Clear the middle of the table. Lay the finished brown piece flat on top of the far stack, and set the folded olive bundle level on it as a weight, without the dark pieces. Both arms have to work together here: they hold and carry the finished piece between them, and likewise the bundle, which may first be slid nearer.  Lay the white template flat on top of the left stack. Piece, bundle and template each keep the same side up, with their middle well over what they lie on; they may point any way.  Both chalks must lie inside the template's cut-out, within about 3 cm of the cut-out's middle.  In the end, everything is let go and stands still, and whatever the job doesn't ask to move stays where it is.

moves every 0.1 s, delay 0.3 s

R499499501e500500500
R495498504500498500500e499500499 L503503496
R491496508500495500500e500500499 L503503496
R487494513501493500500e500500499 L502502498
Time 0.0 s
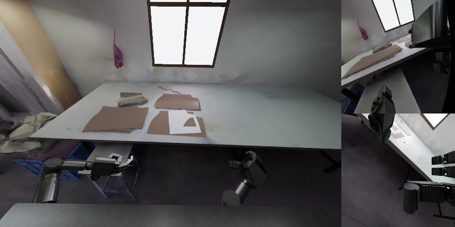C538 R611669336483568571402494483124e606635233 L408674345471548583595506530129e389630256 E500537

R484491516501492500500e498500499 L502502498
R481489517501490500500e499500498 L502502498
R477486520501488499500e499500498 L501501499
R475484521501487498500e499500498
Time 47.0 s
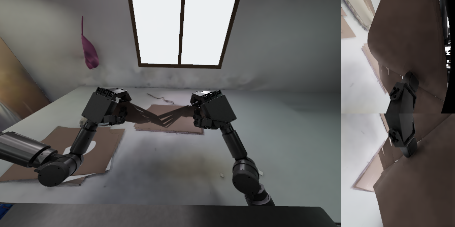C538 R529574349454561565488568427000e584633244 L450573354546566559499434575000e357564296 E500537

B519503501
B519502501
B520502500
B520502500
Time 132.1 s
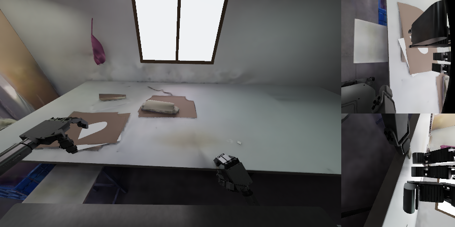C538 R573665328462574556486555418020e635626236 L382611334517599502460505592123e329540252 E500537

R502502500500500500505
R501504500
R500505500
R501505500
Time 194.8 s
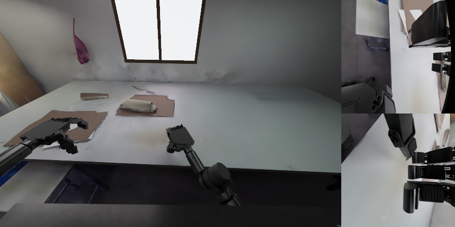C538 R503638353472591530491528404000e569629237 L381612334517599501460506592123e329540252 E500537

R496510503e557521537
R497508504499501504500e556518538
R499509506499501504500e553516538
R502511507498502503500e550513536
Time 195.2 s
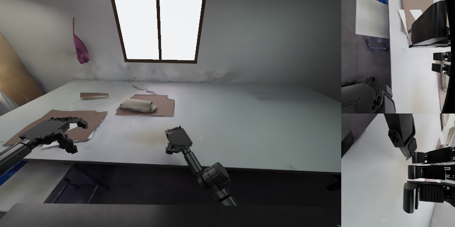C538 R501642354474592530492529405000e563625236 L381611334517599501460505592123e329539251 E500537

R505512508497503503500e544511532
R504511507497502502500e537511527
R499506503e532512522
R499504502e531512520
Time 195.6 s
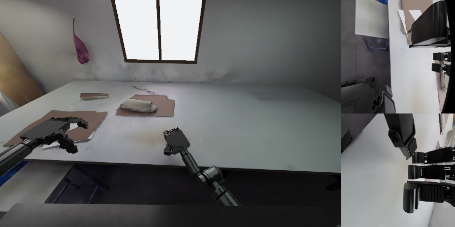C538 R499645355473591530492529405000e569628242 L382611334517599502460505592123e329540252 E500537

R498503501e531512520
R499503501e532512521
R499503501e533513521
R499502501e533514521 Le499501495
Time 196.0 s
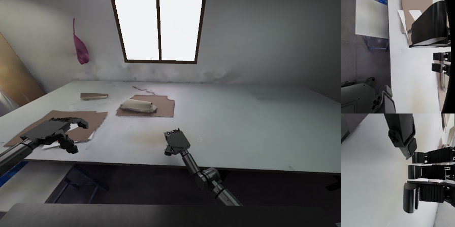C538 R499649356472592529491527404000e571628245 L382612334516599502460505592123e329540252 E500537

R499502501e533514521 Le499502495
R499502501e534514521 Le499502495
R499502501e534514521 Le499501495
Re534514521 Le499501495
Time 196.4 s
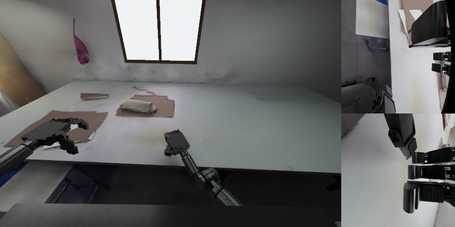C538 R499651357472592529491527404000e571627246 L382613334516599501460505592123e329540253 E500537

R500501501e534515521 Le499502494
R499501501e534515521 Le499502494
R499502501e534515522 Le499502495
R499502501e535515522 Le499502494
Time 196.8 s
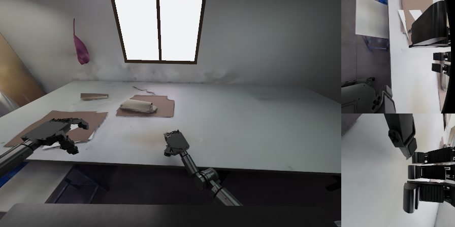C538 R499652357472592529491527404000e571627247 L382613334516599502460505592123e329540253 E500537

R499501500e535515521 Le499502494
R499501500e535516521 Le499502494
R500502501e535516522 Le499502494
R500502501e535516522 Le499502494
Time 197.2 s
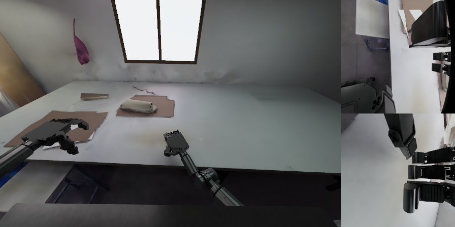C538 R498654357472592529491527404000e570627248 L382613334516599501460505592123e329540253 E500537

R499501501e535516521 Le499502494
Re535516521 Le499502494
Re535516520 Le499502494
Re535517520 Le499502494
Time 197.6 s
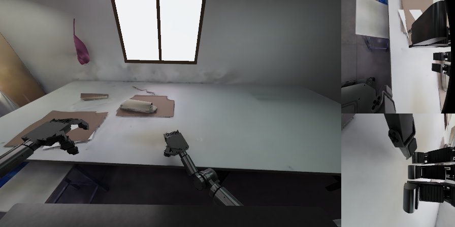C538 R498654358472592529491527404000e570627249 L382613334516599501460505592123e329540253 E500537

Re535517520 Le499502494
Re535516520 Le499502494
Re535517520 Le499502494
Re535517520 Le499502494
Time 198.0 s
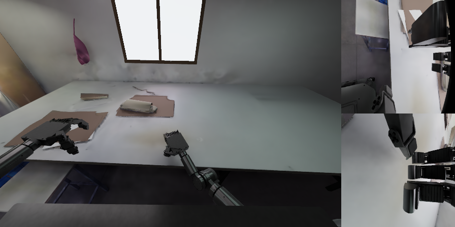C538 R498654358472592529491527404000e570626249 L382613334516599502460505592123e329540253 E500537

Re535516520 Le499502494
Re535517520 Le499502494
Re535517520 Le499502494
Re535516520 Le499502494
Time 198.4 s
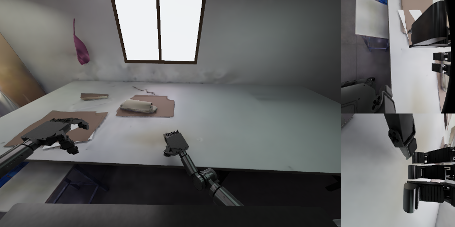C538 R498654358472592529491527404000e570626249 L382613334516599502460505592123e329540253 E500537

Re535516520 Le499502494
Re535517520 Le499502494
Re535517520 Le499502493
Re535517520 Le499502494
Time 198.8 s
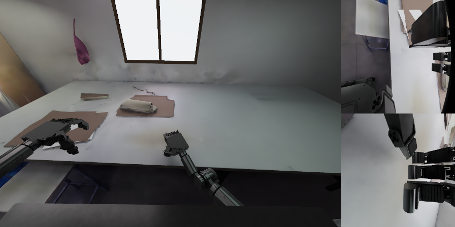C538 R498654358472592529491527404000e570626249 L382613334516599501460505592123e329540253 E500537

Re535516520 Le499502494
Re535516520 Le499502494
Re535517520 Le499502493
Re535517520 Le499502493
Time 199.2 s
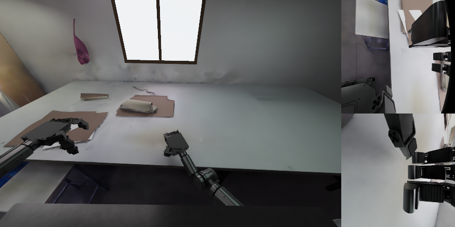C538 R498654358472592529491527404000e570626249 L382613334516599502460505592123e329540253 E500537

Re535516520 Le499502494
Re535516520 Le499503494
Re535516520 Le499502493
Re535517520 Le499502494
Re535517520 Le499502494
Re535517520 Le499502494
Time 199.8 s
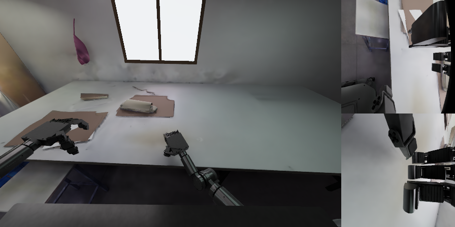C538 R498654358472592529491527404000e570626249 L382613334516599501460505592123e329540253 E500537

Re535516520 Le499502494
Re535516520 Le499502494
Re535517520 Le499502493
Re535517520 Le499502493
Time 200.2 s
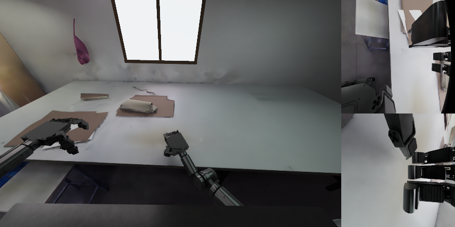C538 R498654358472592529491527404000e570626249 L382613334516599502460505592123e329540253 E500537

Re535516520 Le499502494
Re535516520 Le499502494
Re535517520 Le499502493
B503502504
B507505508
B511508511
B515510512
B516511513
B517512514
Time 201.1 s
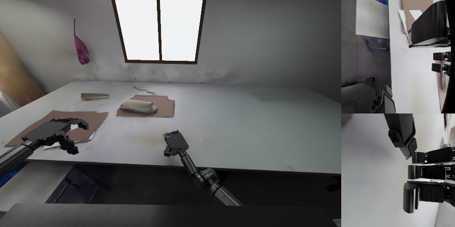C538 R498654358472592529491527404000e570626249 L382613334516599501460505592123e329540253 E500537

B517512514
B517512515
B517512515
B517512515
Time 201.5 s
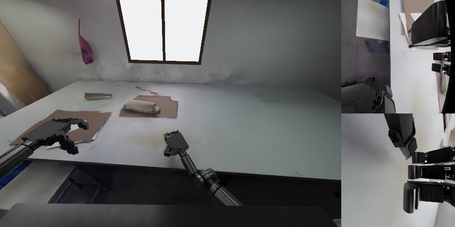C538 R498654358472592529491527404000e570626249 L382613334516599501460505592123e329540253 E500537

B517512515
B517512515
B517512515
B516512514
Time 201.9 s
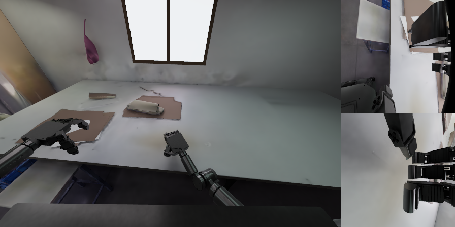C538 R498654358472592529491527404000e570626249 L382613334516599501460505592123e329540253 E500537

B516512514
B516512514
B517512515
B517512515
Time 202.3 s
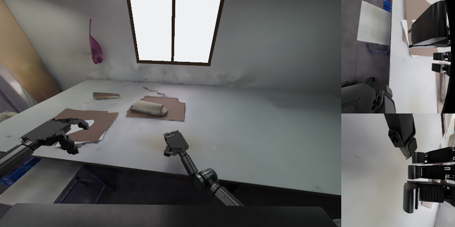C538 R498654358472592529491527404000e570626249 L382613334516599501460505592123e329540253 E500537

B517512515
B517512515
B517512515
B517512515
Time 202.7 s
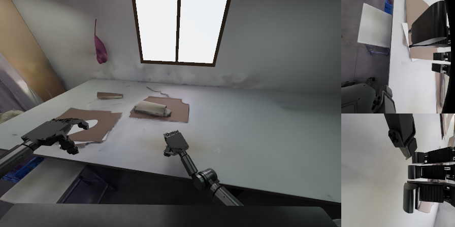C538 R498654358472592529491527404000e570626249 L382613334516599501460505592123e329540253 E500537

B517512515
B517511514
B517511514
B517511514
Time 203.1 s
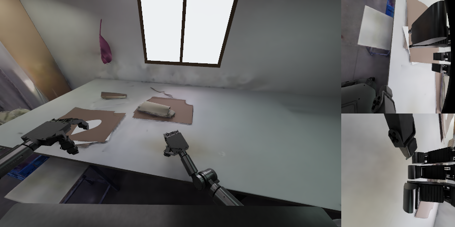C538 R498654358472592529491527404000e570626249 L382613334516599501460505592123e329540253 E500537

B517512515
B517512515
B517512515
B517512515
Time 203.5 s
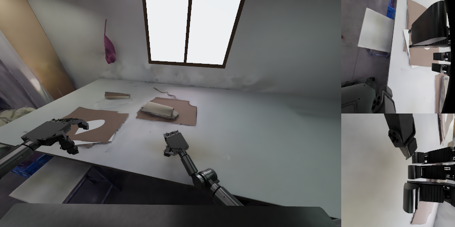C538 R498654358472592529491527404000e570626249 L382613334516599501460505592123e329540253 E500537

B517512514
B517512514
B517512515
B517512515
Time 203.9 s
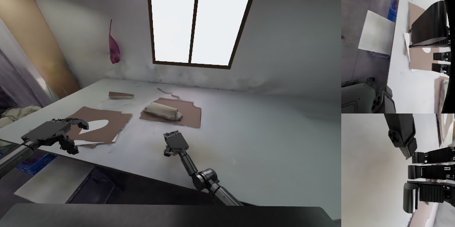C538 R498654358472592529491527404000e570626249 L382613334516599501460505592123e329540253 E500537

B517511515
B517511515
B517511514
B517512514
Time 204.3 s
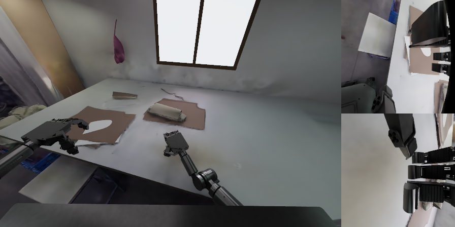C538 R498654358472592529491527404000e570626249 L382613334516599501460505592123e329540253 E500537

B517512514
B517512515
B517512515
B517511515
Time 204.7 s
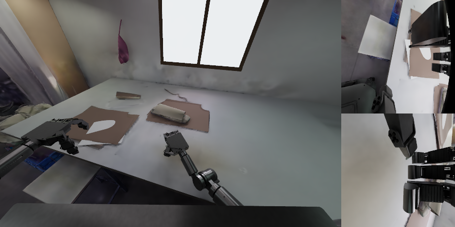C538 R498654358472592529491527404000e570626249 L382613334516599501460505592123e329540253 E500537

B517511515
B517511515
B517512515
B517512514
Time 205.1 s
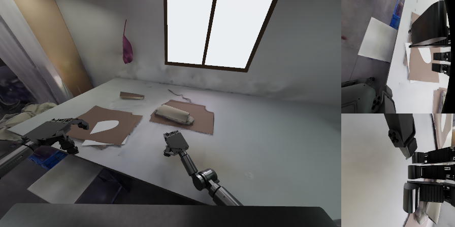C538 R498654358472592529491527404000e570626249 L382613334516599501460505592123e329540253 E500537

B517512514
B517512514
B517511514
B517511515
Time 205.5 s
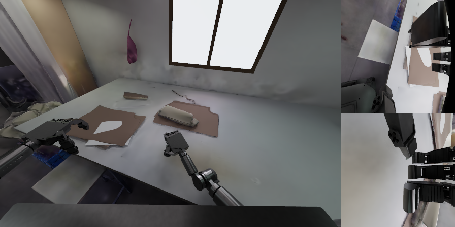C538 R498654358472592529491527404000e570626249 L382613334516599501460505592123e329540253 E500537

B517511515
B517511515
B517512515
B517512514
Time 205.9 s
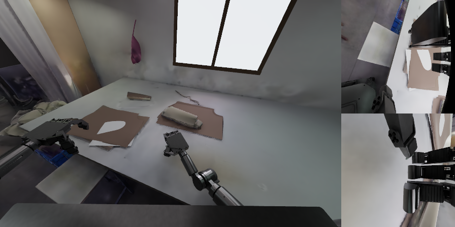C538 R498654358472592529491527404000e570626249 L382613334516599501460505592123e329540253 E500537

B517512514
B517512515
B517511515
B517511515
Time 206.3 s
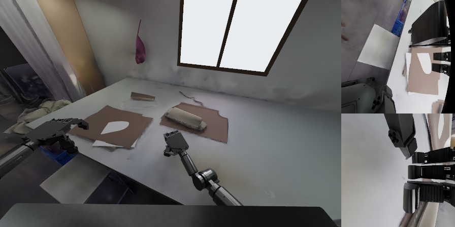C538 R498654358472592529491527404000e570626249 L382613334516599501460505592123e329540253 E500537

B517511515
B517511515
B517511514
B517511514
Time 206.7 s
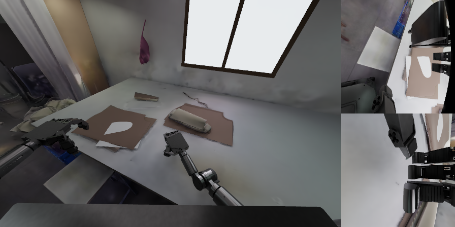C538 R498654358472592529491527404000e570626249 L382613334516599501460505592123e329540253 E500537

B517511514
B517512514
B517512515
B517512515
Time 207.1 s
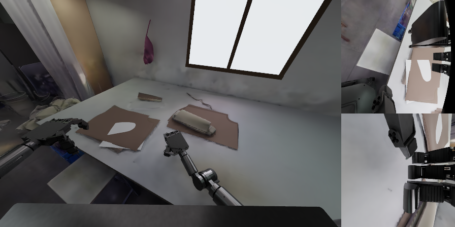C538 R498654358472592529491527404000e570626249 L382613334516599501460505592123e329540253 E500537

B517511515
B517511515
B517511514
B517511514
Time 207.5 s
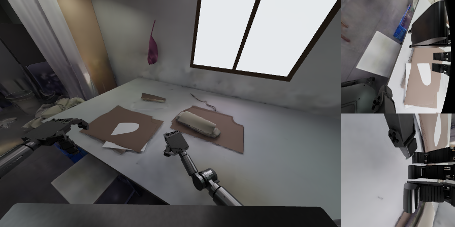C538 R498654358472592529491527404000e570626249 L382613334516599501460505592123e329540253 E500537

B518511515
B518511515
B518511515
B517511515
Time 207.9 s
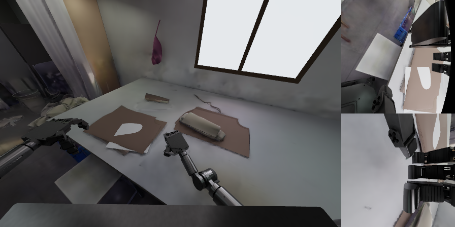C538 R498654358472592529491527404000e570626249 L382613334516599501460505592123e329540253 E500537

B517511514
B517511514
B517511514
B517511515
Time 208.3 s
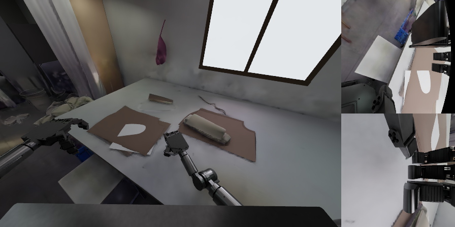C538 R498654358472592529491527404000e570626249 L382613334516599501460505592123e329540253 E500537

B517511515
B517511515
B517511515
B517511514
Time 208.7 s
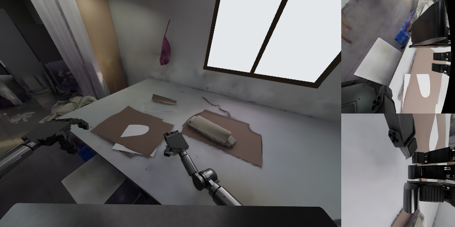C538 R498654358472592529491527404000e570626249 L382613334516599501460505592123e329540253 E500537

B518512515
B518511515
B518511515
B517511515
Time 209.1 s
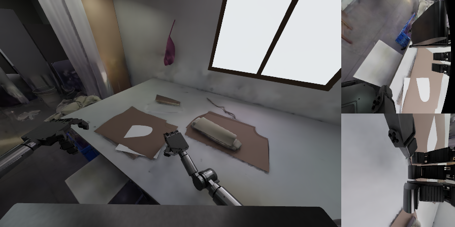C538 R498654358472592529491527404000e570626249 L382613334516599501460505592123e329540253 E500537

B517511514
B517511514
B517511514
B517511515
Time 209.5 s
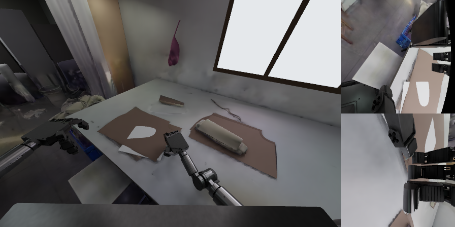C538 R498654358472592529491527404000e570626249 L382613334516599501460505592123e329540253 E500537

B517511515
B517511515
B518511515
B518511515
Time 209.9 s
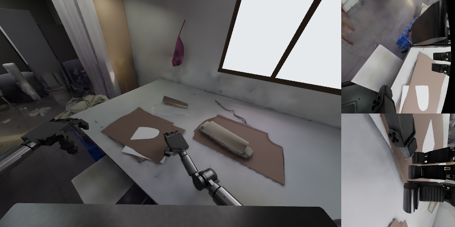C538 R498654358472592529491527404000e570626249 L382613334516599501460505592123e329540253 E500537

B518511514
B517511514
B513508510
B509505507
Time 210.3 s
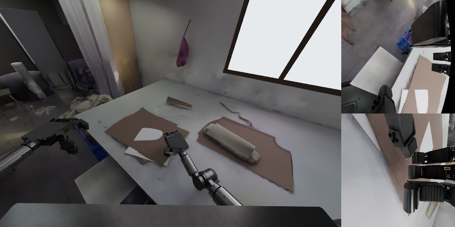C538 R498654358472592529491527404000e570626249 L382613334516599501460505592123e329540253 E500537

B505503504
hold
hold
hold
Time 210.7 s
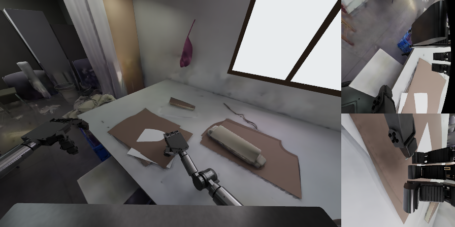C538 R498654358472592529491527404000e570626249 L382613334516599501460505592123e329540253 E500537

hold
R498503504
R496505509
R496503510499501500500
R496502508e488492505
R496503507e488491505
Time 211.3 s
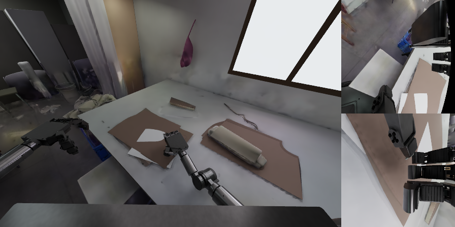C538 R498655359472592528491527404000e570626251 L382613334516599501460505592123e329540253 E500537

R497503507
R497502506499500500500
R497502506
R498502506
